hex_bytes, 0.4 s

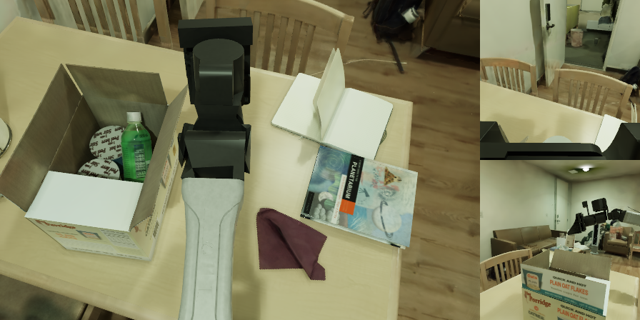R -37 463 445, -8 26 96, 100 1 8, 41. Camera 814, 0 85 52, 100 0 0

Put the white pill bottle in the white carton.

8264F584D9B280D7A7FFF
